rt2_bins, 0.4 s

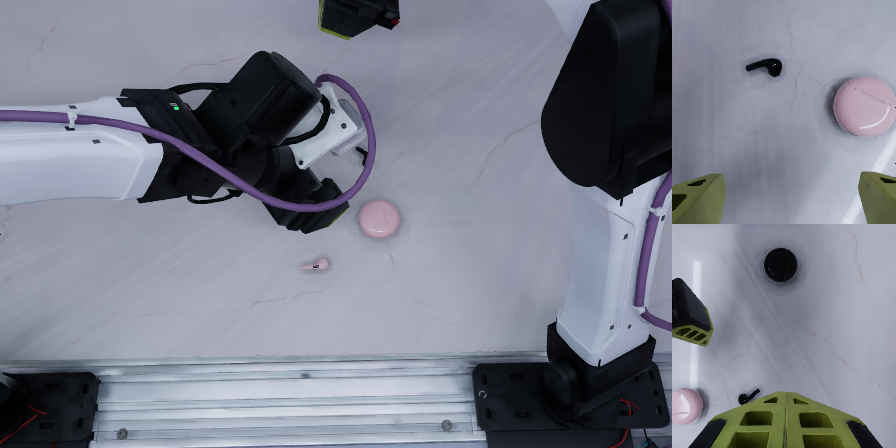R 364 -53 189, -2 49 -87, 100 1 -2, 0. L 239 -34 77, 31 -45 -84, -83 -55 -1, 69. Camera -98 -51 706, 41 -1 -91, -2 -100 0

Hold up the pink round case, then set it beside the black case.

0 128 128 128 128 128 128 255 118 115 123 128 129 99 67
